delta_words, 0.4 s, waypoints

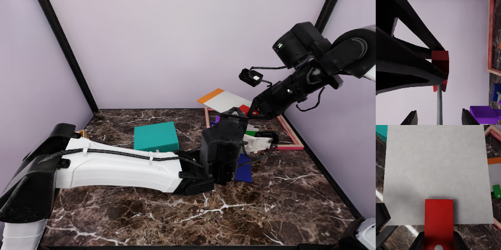R 189 279 380, -37 84 40, 73 0 68, 28. L 131 286 367, 34 -1 94, 1 100 1, 46. Camera 581, -1 65 76, 100 1 0

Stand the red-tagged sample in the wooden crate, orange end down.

R tipaway 0 close 28 L right 2 away 1 tipaway 0
